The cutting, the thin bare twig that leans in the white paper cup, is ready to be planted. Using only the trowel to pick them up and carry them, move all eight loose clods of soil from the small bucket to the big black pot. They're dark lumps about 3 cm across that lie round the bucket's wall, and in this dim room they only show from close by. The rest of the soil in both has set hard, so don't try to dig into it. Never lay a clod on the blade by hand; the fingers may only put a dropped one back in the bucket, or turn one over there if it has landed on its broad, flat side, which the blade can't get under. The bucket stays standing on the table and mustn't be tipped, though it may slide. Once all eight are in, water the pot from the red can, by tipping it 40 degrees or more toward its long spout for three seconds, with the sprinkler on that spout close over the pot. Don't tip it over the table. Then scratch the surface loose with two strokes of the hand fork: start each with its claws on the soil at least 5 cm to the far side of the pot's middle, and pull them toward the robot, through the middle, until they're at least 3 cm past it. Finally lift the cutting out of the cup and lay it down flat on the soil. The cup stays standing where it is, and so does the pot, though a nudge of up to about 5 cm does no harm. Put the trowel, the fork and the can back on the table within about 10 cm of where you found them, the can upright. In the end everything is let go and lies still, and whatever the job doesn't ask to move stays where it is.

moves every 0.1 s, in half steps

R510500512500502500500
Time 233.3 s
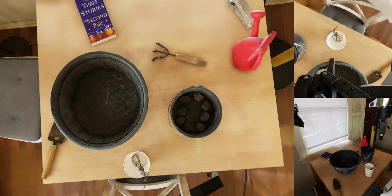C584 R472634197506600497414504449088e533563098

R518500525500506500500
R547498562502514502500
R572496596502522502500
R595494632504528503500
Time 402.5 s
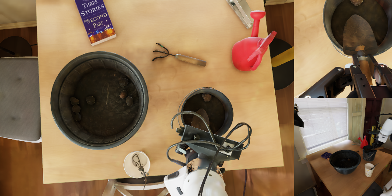C584 R530693236509593537595503469021e527563123

R513534532498496502490
R512526538504496501490
R508520538508498501490
R509518536510498500490
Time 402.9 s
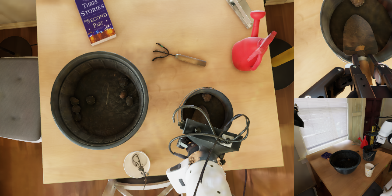C584 R531697239509593536596503471021e528564130

R511514532512500498490
R511510532512500498490
R512508528512500498490
R509504524512500500490
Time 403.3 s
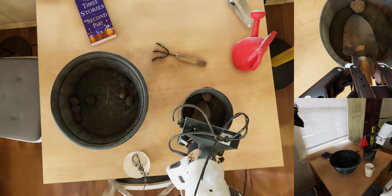C584 R532699242511591541596502471021e529565134

R504496515514500500490
R499488506516500500490
R494484497512500502490
R491480493508502503490
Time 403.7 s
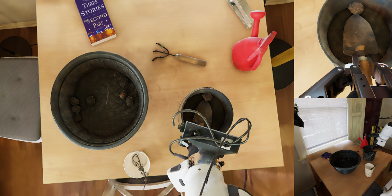C584 R533699242512588545596501471021e530566135

R489478494501500504490
R487478492497500506490
R493482495493500505490
R498486498489498504490
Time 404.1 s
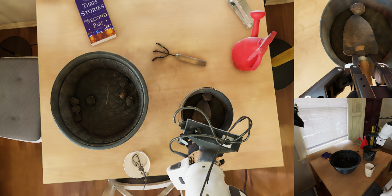C584 R532698243510590543595504470021e529566135

R499490494491498503490
R498490490494496501490
R498492488
R500492486
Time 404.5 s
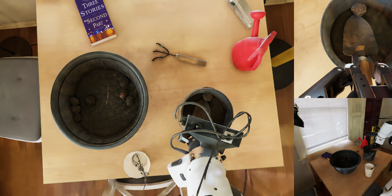C584 R532698244509591541595504470021e528566135

R498490486
R498490486
R498490488
R500492490
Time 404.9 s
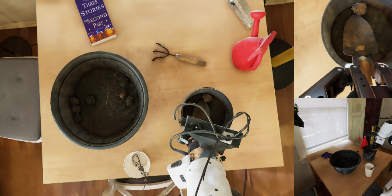C584 R531698243509591540596504471021e528565134

R501494492
R505496497
R504500499
R504502503
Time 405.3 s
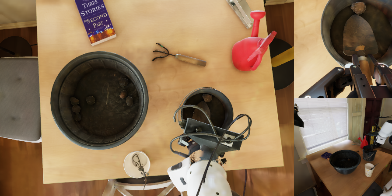C584 R532697241509591541596504471021e528565132

R502502502
R499502504
R499502504
R499502504
R499502504
R499502504
R499502504
R499502504
R499502504
R499502504
R499502504
R501502504
R501502504
R504504503
R508506503
R509508505
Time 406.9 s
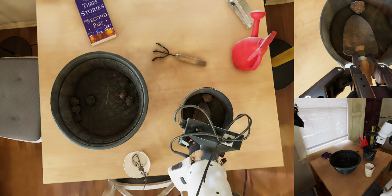C584 R532698241509591540596503471021e528565133

R511510506
R510510512
R508512515500500500490
R505512521
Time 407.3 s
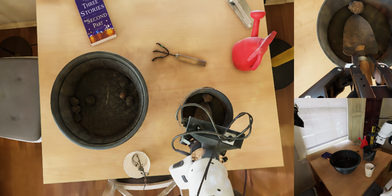C584 R533698242509591540595503470021e528565134

R503512523
R499508522
R493506521
R500506516
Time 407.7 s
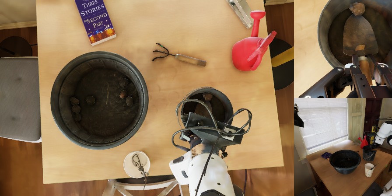C584 R533699245509591540595503470021e528566136

R508506513502498500490
R517506511
R523508510506498499490
R519508509506498499490
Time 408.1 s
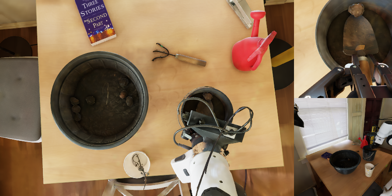C584 R535699246510591540596503471021e528566137

R513508510508498499490
R500506510508500499490
R492504511508502499490
R488502510508502501490
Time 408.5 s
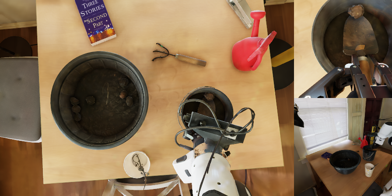C584 R536700246511590542596502471021e529567139

R491500509506502503490
R493500509
R495498507
R495498507
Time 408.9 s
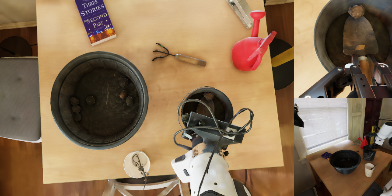C584 R535700246511590543596502471021e529567139

R497498506
R497498504
hold
hold
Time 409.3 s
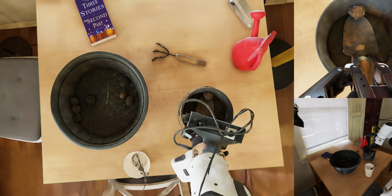C584 R535700247510589544596504471021e528567140

hold
hold
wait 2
R500500498502500498490
R499498496505500497490
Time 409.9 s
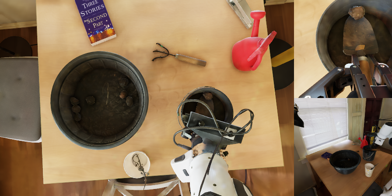C584 R535700247510589545596503471021e528567140

R499496494509500497490
R499496494509500497490
R499496494510500500490
R498496498510502498490
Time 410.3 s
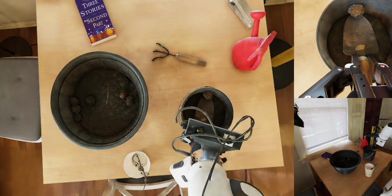C584 R534699245511587549596503472021e528567140

R500496502510502498490
R499496506512502498490
R498496510514502498490
R498494512514502498490
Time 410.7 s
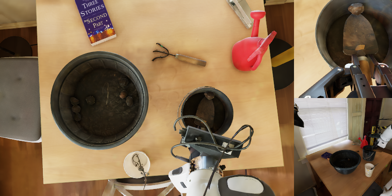C584 R534699243513584553596503473021e528567140

R498494514515502496490
R498492516517502496490
R500492516517504495490
R500490512519504495490
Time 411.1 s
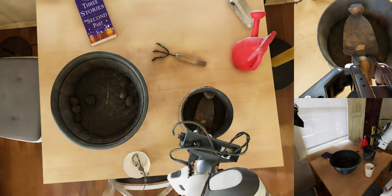C584 R534699244514580558596503473021e527568141

R499488508521502493490
R498488502523502493490
R495486493525502494490
R495484483528502492490
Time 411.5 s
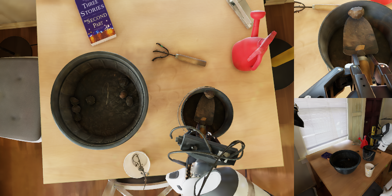C584 R534699245516574565596503473021e526567140

R494478475526502492490
R493474469525502494490
R491460468523502495490
R492446471521500495490
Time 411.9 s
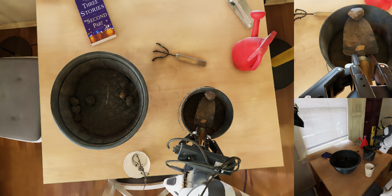C584 R534698243519568571596503472021e527566136

R493440477519500495490
R495438483517500495490
R496448487515500494490
R498460490511500494490
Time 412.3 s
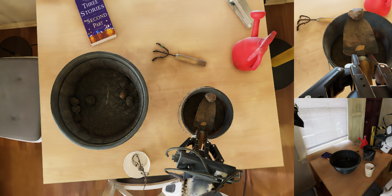C584 R533693241518564574596504473021e528564130

R499472492509500493490
R501478492509500493490
R501480494507502495490
R501480494507500495490
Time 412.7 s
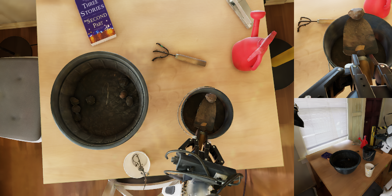C584 R532692241519563575596504473021e528564128

R501480494507500495490
R503484494
R505490497
R504496499
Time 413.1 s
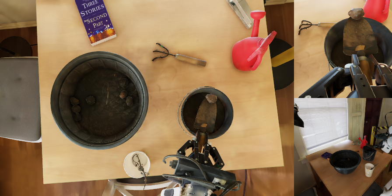C584 R532690240520560577596503473021e529563125

hold
R502504502
R500506502
R497506504
R497506504
R499506504
R500506502
R500506502
R500504502
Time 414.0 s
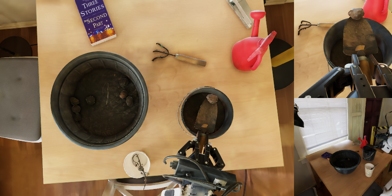C584 R533690240520560577596503473021e529563125

R499504504
R499502504
R499500504
R499498504
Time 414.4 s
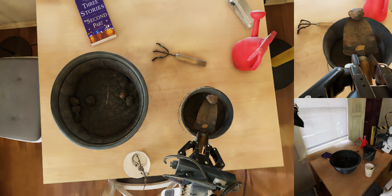C584 R533690240520561577596502473021e529563125

R499498504
R499498504
R497498504
hold
hold
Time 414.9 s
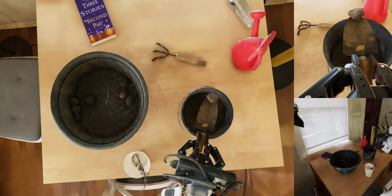C584 R533690240520560577596502473021e528563125

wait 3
R488502500498502502490
R479500503498504502490
R461500506498508500490
R448500508498510498490
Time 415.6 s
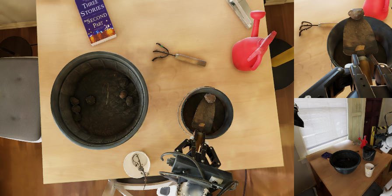C584 R529690241522561576595505469021e528563126

R433500512499514496490
R425500515499516494490
R414502517499518494490
R406502520499520494490
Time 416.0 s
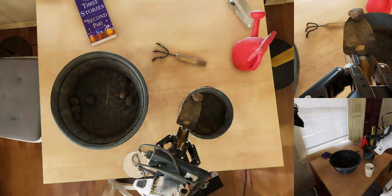C584 R517689243529561574591506460021e524564128

R395502524499524494490
R385502527499528494490
R361502535497532493490
R342506543497538493490
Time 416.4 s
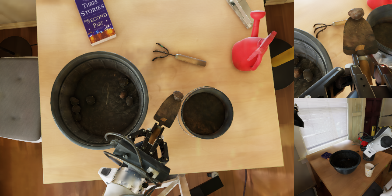C584 R497688246540561568584506446021e516566134

R327508548495540493490
R320512553495542493490
R321518560495542493490
R324520564495544493490
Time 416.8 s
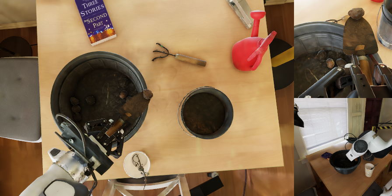C584 R469687251553561559570507429021e502574146

R343528563490542497490
R359534561488538498490
R393544554485532504490
R420550548484526510490
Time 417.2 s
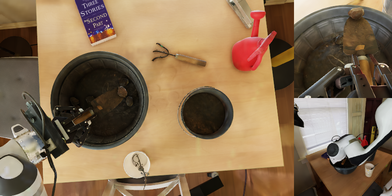C584 R448691257561564546556506418021e488589158

R452558537481518515490
R475562529479512519490
R495558519476506523490
R505554517475502529490
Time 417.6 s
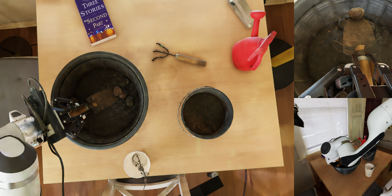C584 R443700260557574536549505413021e485597164

R512528516472498536490
R516502515471496542490
R521480511468496550490
R527460506468494552490
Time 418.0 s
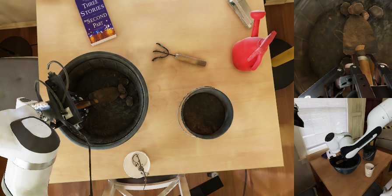C584 R443702264539589524547503412021e493596168

R527454496473494546490
R524454487478494539490
R506450473484492528490
R488444462487492520490
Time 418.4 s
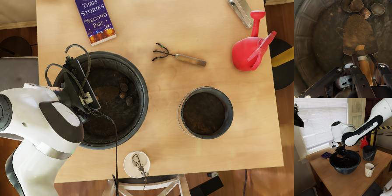C584 R445695266520597514546503411021e503591169

R484432461495492507490
R487422464500494498490
R498410463504492484490
R504402462510494475490
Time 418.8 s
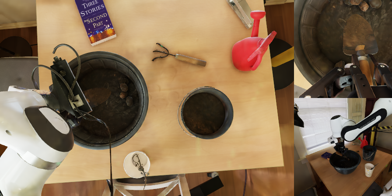C584 R440685263519597515548504412021e503587165

R493410452515490470490
R484422445521486469490
R469448424525480469490
R462472407527476472490
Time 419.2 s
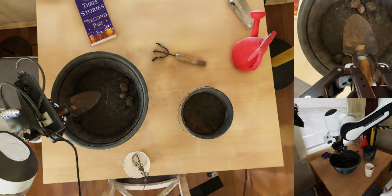C584 R433675256528592526555507417021e499583158

R450498377529468470490
R441512357531462470490
R433522344533458471490
R427526341535456471490
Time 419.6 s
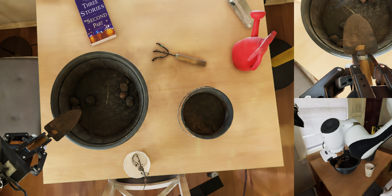C584 R418677235534583544571509430021e493580150

R430524348535458469490
R435520359533460469490
R447520383531466468490
R453524408527472472490
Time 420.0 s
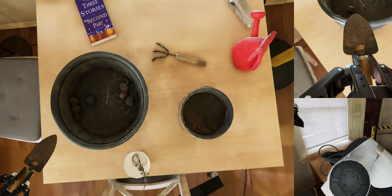C584 R404682212533571563584508447021e485580142

R464542444522478475490
R472556469519482479490
R486574502517486482490
R492586525512490486490
